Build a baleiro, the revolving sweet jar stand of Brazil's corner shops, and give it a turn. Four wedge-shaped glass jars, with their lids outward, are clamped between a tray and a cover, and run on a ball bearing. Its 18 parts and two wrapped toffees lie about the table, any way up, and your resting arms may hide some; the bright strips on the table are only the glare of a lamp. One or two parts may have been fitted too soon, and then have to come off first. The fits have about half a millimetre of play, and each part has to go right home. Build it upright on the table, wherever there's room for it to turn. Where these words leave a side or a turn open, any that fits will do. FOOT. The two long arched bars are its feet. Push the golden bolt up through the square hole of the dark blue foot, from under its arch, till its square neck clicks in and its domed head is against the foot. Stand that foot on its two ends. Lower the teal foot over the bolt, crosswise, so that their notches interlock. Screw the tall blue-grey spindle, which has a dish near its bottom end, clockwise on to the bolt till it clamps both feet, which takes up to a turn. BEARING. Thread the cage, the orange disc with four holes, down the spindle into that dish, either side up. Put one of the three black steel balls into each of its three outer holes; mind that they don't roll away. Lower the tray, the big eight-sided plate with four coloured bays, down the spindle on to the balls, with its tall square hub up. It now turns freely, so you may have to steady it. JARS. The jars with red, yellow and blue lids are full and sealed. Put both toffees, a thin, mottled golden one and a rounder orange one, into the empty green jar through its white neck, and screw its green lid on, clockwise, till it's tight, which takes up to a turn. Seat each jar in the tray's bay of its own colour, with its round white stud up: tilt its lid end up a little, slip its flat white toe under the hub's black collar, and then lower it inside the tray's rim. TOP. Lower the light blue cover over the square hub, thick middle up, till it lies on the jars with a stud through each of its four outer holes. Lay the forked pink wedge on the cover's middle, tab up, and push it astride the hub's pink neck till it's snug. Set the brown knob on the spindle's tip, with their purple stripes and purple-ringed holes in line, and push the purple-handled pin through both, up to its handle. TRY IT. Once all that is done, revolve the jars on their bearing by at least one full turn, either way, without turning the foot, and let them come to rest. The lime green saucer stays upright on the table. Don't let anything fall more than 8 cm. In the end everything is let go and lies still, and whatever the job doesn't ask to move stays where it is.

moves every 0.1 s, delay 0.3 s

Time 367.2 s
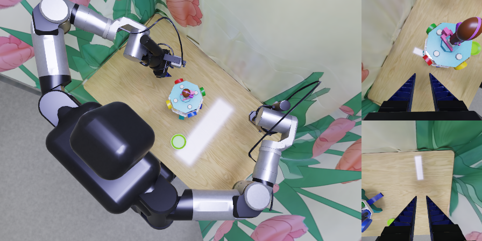C583 R589767280511599513573501431027e555686216 L491763340544589492475504403039e405668353

hold
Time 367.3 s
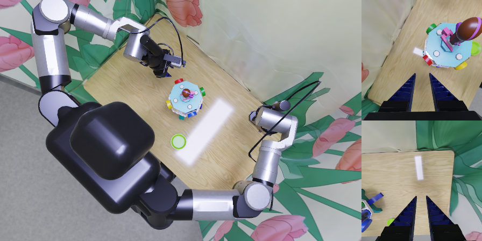C583 R589767280511599513573501431027e555686216 L491763340544589492475504403039e405668353

done
